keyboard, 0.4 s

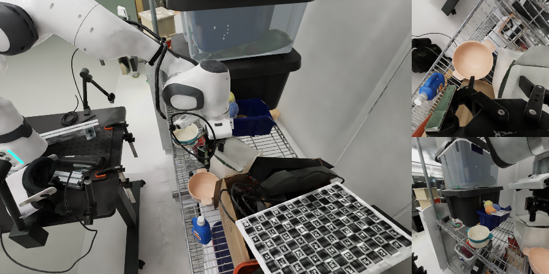R 29 622 503, 2 100 -5, 57 3 82, 84. Camera 776, 0 72 70, 100 0 0

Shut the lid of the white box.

> a1 f9 s1 j1
